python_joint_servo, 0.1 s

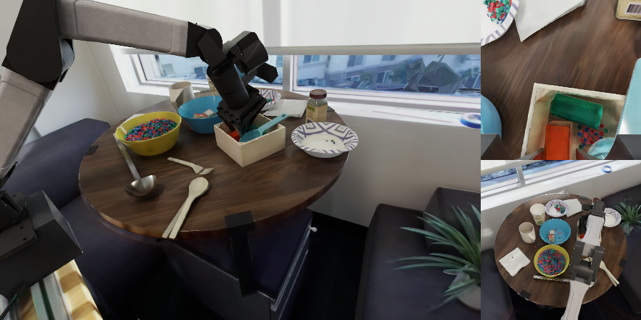R joints -24 137 119 -47 -20 -13, 499 -174 35, 50 14 -86, -7 -98 -20, 38. Camera 137 -587 335, 54 62 -58, 70 -70 -10
arm.servo_j([-0.426, 2.393, 2.085, -0.826, -0.342, -0.229])
arm.gripper.move(0.038)

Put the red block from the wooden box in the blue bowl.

arm.servo_j([-0.422, 2.400, 2.065, -0.809, -0.341, -0.233])
arm.gripper.move(0.037)
